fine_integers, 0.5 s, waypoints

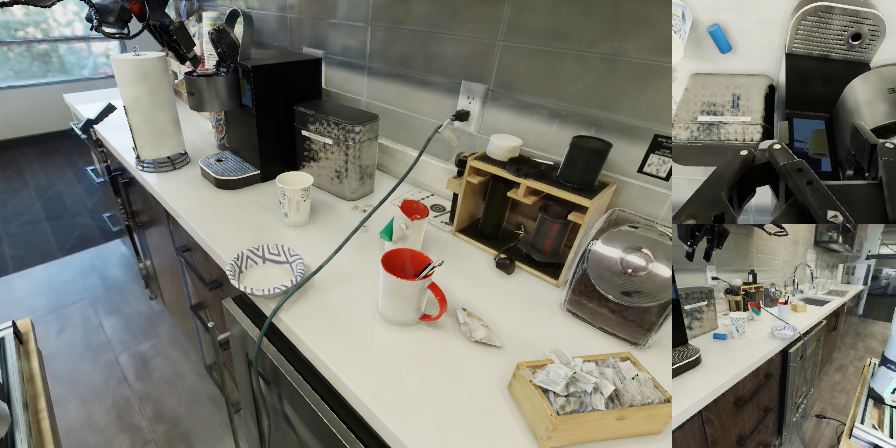R 556 359 354, 51 8 -85, -17 99 -1, 53. Camera 239 -579 513, 53 66 -53, 79 -62 2
55578,35886,35379,-2211,25873,452,5281

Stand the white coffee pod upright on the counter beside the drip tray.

62870,49741,33970,-2370,25639,733,5326
